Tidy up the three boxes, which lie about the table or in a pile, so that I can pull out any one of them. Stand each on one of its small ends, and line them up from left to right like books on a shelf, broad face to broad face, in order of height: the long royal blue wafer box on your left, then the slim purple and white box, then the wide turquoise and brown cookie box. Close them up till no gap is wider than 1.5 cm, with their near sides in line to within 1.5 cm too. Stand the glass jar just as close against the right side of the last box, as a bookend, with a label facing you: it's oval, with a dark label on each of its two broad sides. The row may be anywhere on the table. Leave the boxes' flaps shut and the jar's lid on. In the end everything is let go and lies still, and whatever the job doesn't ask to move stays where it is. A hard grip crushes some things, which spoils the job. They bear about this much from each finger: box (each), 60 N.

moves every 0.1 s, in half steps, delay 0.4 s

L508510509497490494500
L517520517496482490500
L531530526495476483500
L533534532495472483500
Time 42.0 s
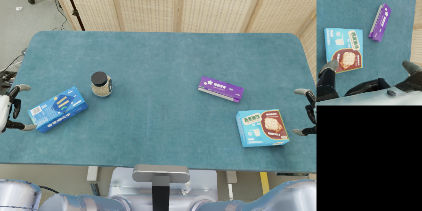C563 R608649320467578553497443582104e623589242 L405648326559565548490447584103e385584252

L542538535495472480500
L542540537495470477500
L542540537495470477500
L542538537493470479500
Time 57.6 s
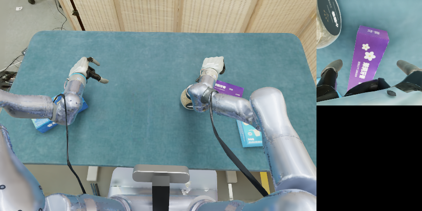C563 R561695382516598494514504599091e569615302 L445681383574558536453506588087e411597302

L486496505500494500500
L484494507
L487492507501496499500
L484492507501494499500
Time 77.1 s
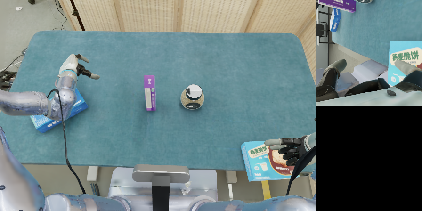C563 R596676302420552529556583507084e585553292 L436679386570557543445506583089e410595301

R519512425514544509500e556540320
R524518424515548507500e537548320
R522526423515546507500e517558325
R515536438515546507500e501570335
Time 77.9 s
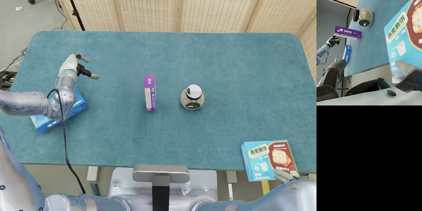C563 R598679279438531572542591497084e616560236 L436679386570557543445506583089e410595301

R497554497514534509500
R497534500510522507500e472554466
R500528503508518506500
R499530504508518506500
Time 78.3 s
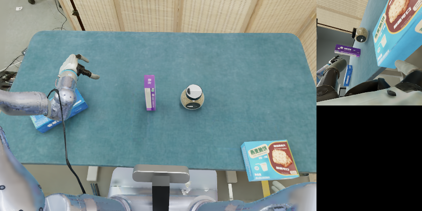C563 R599691271462518591534594496084e611579209 L436679386570557543445506583089e410595301

R497528506508518506500
R500520506507516504500
R500516506506514503500
R500514506506512503500
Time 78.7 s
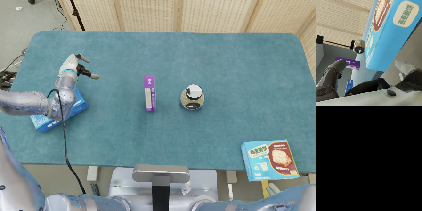C563 R598698271478509597529596498084e604592199 L436679386570557543445506583089e410595301

R500514506506512503500
R501514507504512504500
R501514507504512504500
R501510504503508503500
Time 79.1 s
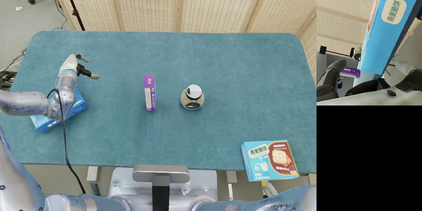C563 R598702273487504599526597500084e598599196 L436679386570557543445506583089e410595301

R500506503
hold
hold
hold
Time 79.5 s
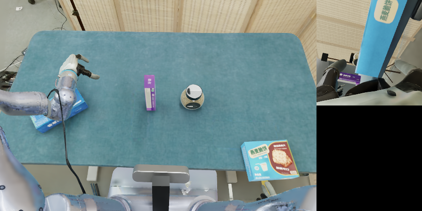C563 R598704274495500600524597501084e595604194 L436679386570557543445506583089e410595301

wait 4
R502498523
R504498544500500497500
R499496545
R498500530
R498500516500500500460
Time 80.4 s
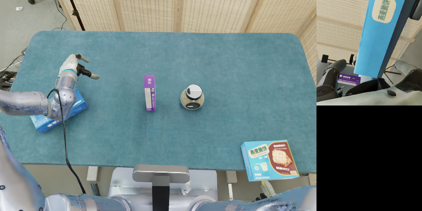C563 R598705275496500600524597501084e595605195 L436679386570557543445506583089e410595301

R497498511500500500460
R499500504500500500460
R500498503500500500460
R500498503500500500460
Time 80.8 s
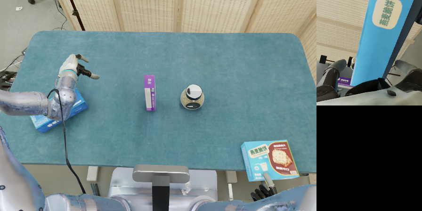C563 R598705281496500600525597501084e596609197 L436679386570557543445506583089e410595301

R499498501500500500460
hold
hold
R499484501
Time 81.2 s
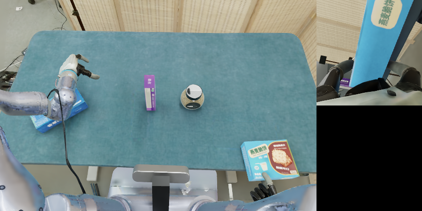C563 R598705282496501600525597500051e596609197 L436679386570557543445506583089e410595301

R499468501
R487458513503500509490
R471456522500500517490
R459454532500498523490
R456458532501498524490
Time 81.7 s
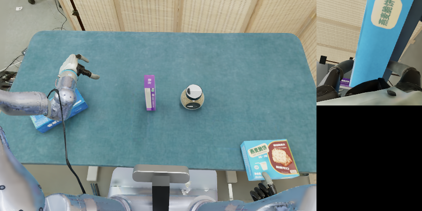C563 R598704283496501600524597500051e596609197 L436679386570557543445506583089e410595301

R457460530500500523490
R454458533501500524490
R473474521501498513490
R491492506
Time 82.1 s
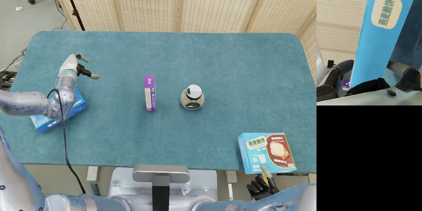C563 R592694288497500600512599501051e603601200 L436679386570557543445506583089e410595301

Re507494507
Re507494507
hold
hold
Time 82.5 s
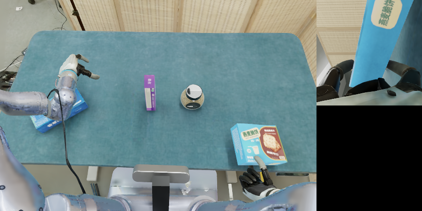C563 R585688293497499600499600501051e609597206 L436679386570557543445506583089e410595301

hold
hold
R483484514500500514490
R463468528500500525490
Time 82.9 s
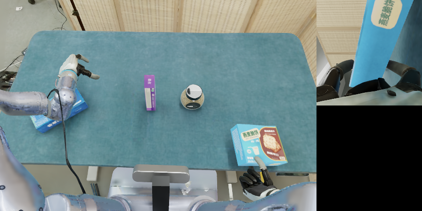C563 R585688292497499600500600501051e610596206 L436679386570557543445506583089e410595301

R453460535502498531490
R453462532502500534490
R457464533502500531490
R456464535504498530490
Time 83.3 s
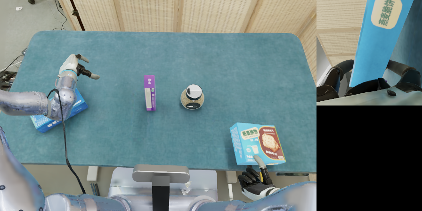C563 R583686294497499600493600500051e613594211 L436679386570557543445506583089e410595301

R456464535504498530490
R456464535505498528490
R454462533508496526490
R453462532510496524490
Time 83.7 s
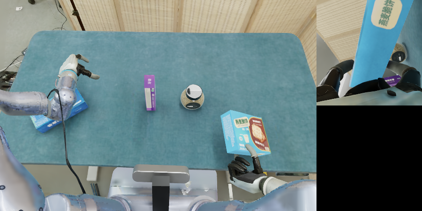C563 R572678301498497600469595502051e621586228 L436679386570557543445506583089e410595301

R451464530510496524490
R449464530512496524490
R449464530515496524490
R450466532518496524490
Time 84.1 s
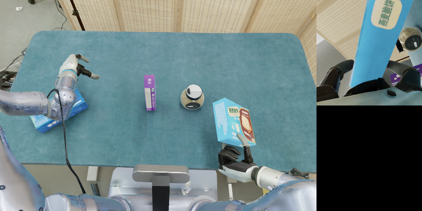C563 R563670308499493600450587506051e623583244 L436679386570557543445506583089e410595301

R449466530522496526490
R447466532525496529490
R444466532522492531490
R443468530519490534490
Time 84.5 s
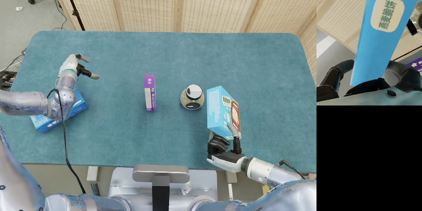C563 R553663314499484599436576512051e623589250 L436679386570557543445506583089e410595301

R442476532512486536490e474560548
R442484534502484537490
R440488539501482533490
R440494539499480534490
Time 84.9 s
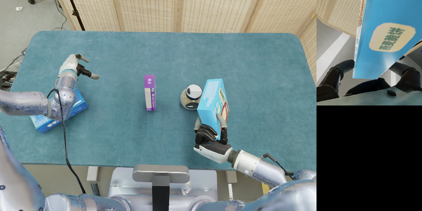C563 R543657321501469595421558520050e621602255 L436679386570557543445506583089e410595301

R446504542499480534490
R448510544502482534490
R458518546501494524490
R467524546497502514490
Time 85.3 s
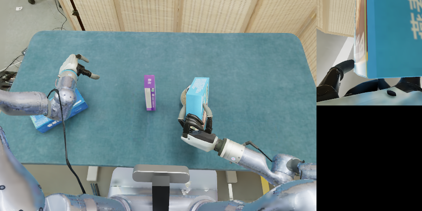C563 R532655330500468595407535511050e614614266 L436679386570557543445506583089e410595301

R478534549487506501490
R482538551483508491490
R491524531490504493490
R493524527487502496490
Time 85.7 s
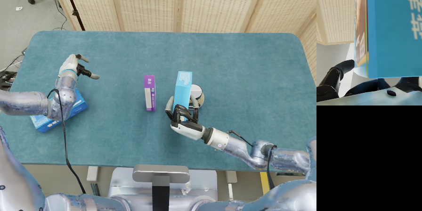C563 R523659339499469595401516504050e601625276 L436679386570557543445506583089e410595301

R490530530482502495490e493498510
R491528531485502496490
R496514515492500497490
R496514513492500497490
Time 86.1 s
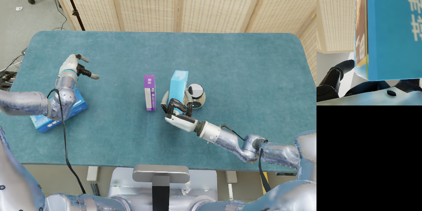C563 R520665347501479598402519506050e597627280 L436679386570557543445506583089e410595301

R497516514489500497490
R498520513490500496490
R497524508490500496490
R498526507490500496490
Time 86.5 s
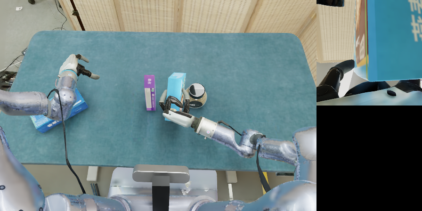C563 R519669352502489599402521504050e595626282 L436679386570557543445506583089e410595301

R500530506489500494490
R499534504487500493490
R499538504487500490490
R501536501489500491490
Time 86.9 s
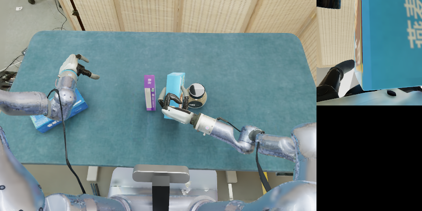C563 R518669355502493600402521504050e595625284 L436679386570557543445506583089e410595301

R504536496492500491490
R506536494492500491490
R506536494493500490490
R506534494494500491490
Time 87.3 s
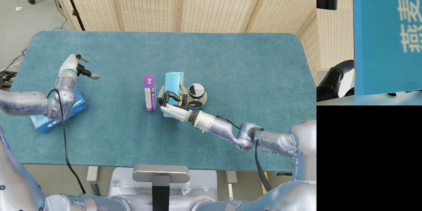C563 R517670357502496600402520503050e594624285 L436679386570557543445506583089e410595301

R506534494494500491490
R506536494492500491490
R506536494492500491490
R506534494492500491490
R506534494493500490490
R506536494494500491490
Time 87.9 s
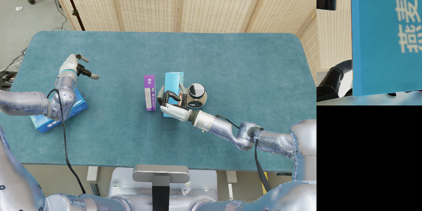C563 R517670357502497600402520503050e594624285 L436679386570557543445506583089e410595301

R506536494494500491490
R506534494492500491490
R506534494492500491490
R506534494493500490490
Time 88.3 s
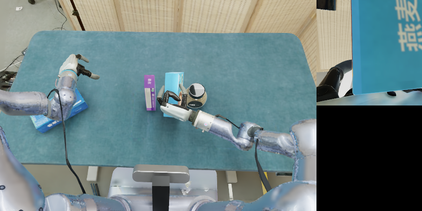C563 R517670357502497600402520503050e594624285 L436679386570557543445506583089e410595301

R506534494494500491490
R506534494494500491490
R506534494492500491490
R506534494492500491490
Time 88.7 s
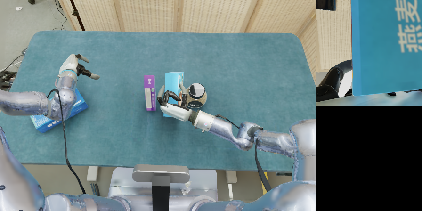C563 R517670357502497600402520503050e594624285 L436679386570557543445506583089e410595301

R506534494494500491490
R506534494494500491490
R506534494492500491490
R506534494492500491490
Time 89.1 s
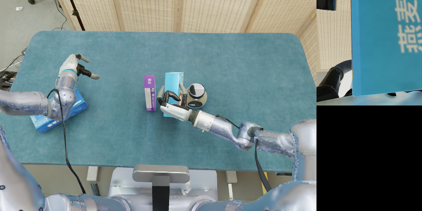C563 R517670357502497600402520503050e594624285 L436679386570557543445506583089e410595301

R506534494494500491490
R506534494494500491490
R506534494494500491490
R506534494492500491490
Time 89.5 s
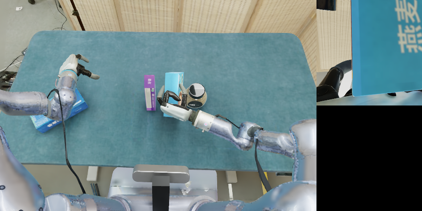C563 R517670357502497600402520503050e594624285 L436679386570557543445506583089e410595301

R506534494492500491490
R506534494494500491490
R504534493494500491490
R504534493493500490490
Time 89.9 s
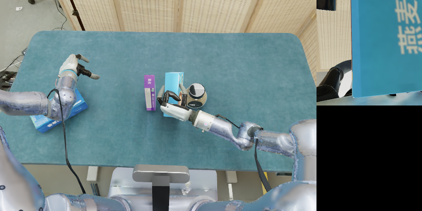C563 R517670357502497600402520503050e594624285 L436679386570557543445506583089e410595301

R506534494492500491490
R507534493493500493490
R507534493494500491490
R506534494494500491490
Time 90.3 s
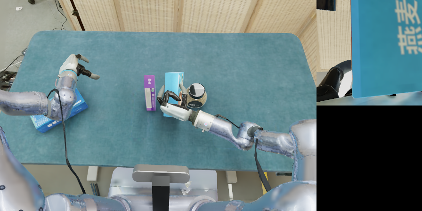C563 R517670357502497600402520503050e594624285 L436679386570557543445506583089e410595301

R506534494493500493490
R506534494493500493490
R504534493493500493490
R503532492492500491490
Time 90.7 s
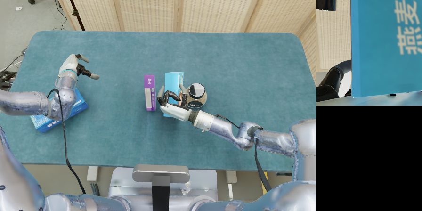C563 R517670357502497600402521503050e594624285 L436679386570557543445506583089e410595301

R503532492492500491490
R507532493494500491490
R509532494494500491490
R509532494494500491490
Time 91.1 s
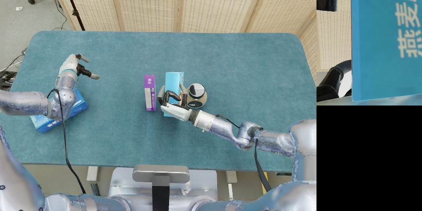C563 R517670357502497600402520503050e594624285 L436679386570557543445506583089e410595301

R506520489494500491490
R504506485494502491490
R505510473494502494490
R508512468
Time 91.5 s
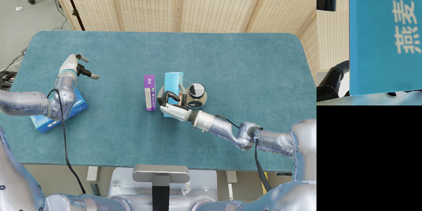C563 R517670357502497600402521502050e594624285 L436679386570557543445506583089e410595301

R505516456
R505520451
R505522451
R506526452
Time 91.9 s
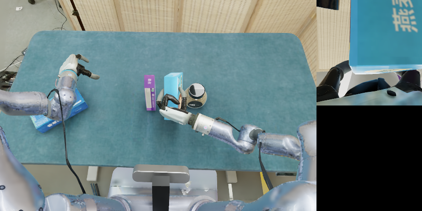C563 R517670353502499600403523502050e597623283 L436679386570557543445506583090e410595301

R506530452
R506534452
R506538452
R508540456496500496490
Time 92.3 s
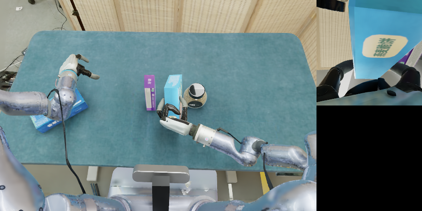C563 R517671343502498600403523503050e600624278 L436679386570557543445506583090e410595301

R507532473496500496490
R507530479e500514475
R509532478e500516472
R507532479
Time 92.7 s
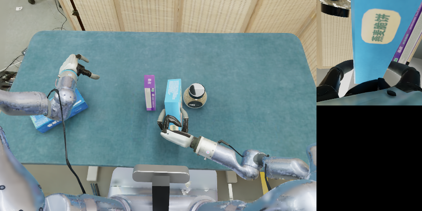C563 R517674334502498600403523502049e602627272 L436679386570557543445506583090e410595301

R509528483
R506522486
R506520489
R506518489
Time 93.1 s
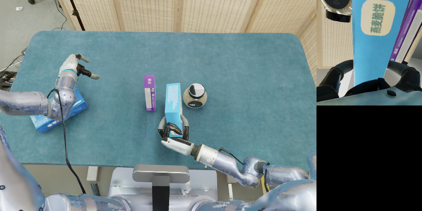C563 R518677329502498600403523502049e602630268 L436679386570557543445506583090e410595301

R504518487
R504518487
R503514492
R501510496
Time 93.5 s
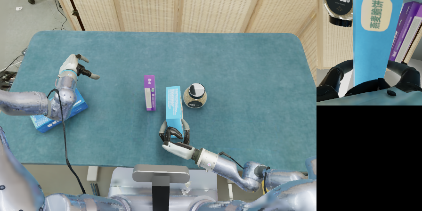C563 R518681327502499600403524502049e601631266 L436679386570557543445506583090e410595301

R501508499
R501508499
R501508499
R501508499
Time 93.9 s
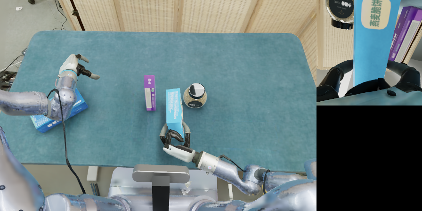C563 R519683325502499600403524502049e601632265 L436679386570557543445506583090e410595301

R501508499
R501506499
R501506499
R501506499
R501506499
R501506499
R501506499
R501506499
R501506499
R501506499
R501506499
R501506499499500499540
R501504499499500499540
R501504499499500499526
R499490501503500503508
